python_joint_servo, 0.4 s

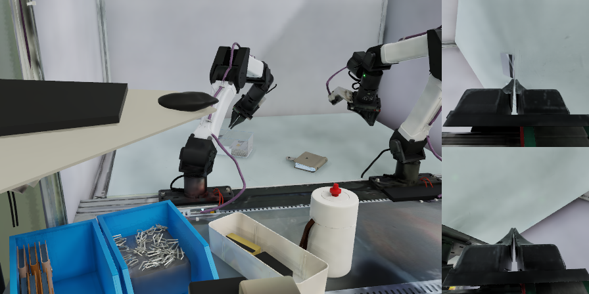R joints 14 66 49 -52 7 -58, 240 -301 124, 38 -4 -92, 87 -33 37, 0. L joints -33 139 119 -53 -35 6, 474 121 61, 51 34 -79, -39 -72 -57, 1. Camera -1033 393 534, 93 -14 -35, -15 -99 0
right.servo_j([0.241, 1.152, 0.861, -0.911, 0.128, -1.012])
right.gripper.move(0.000)
left.servo_j([-0.571, 2.420, 2.074, -0.926, -0.605, 0.113])
left.gripper.move(0.001)

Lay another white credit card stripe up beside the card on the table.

left.servo_j([-0.607, 2.487, 2.029, -0.864, -0.630, 0.040])
left.gripper.move(0.000)
